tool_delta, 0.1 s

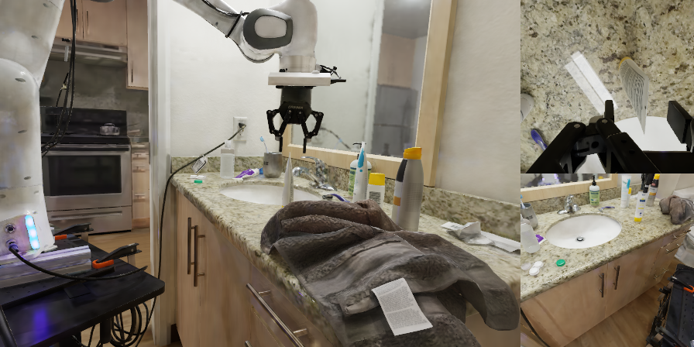R 83 53 797, -1 100 0, -99 -1 14, 55. Camera 224, 1 15 99, 100 -4 0

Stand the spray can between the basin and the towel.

R522480472501494511500
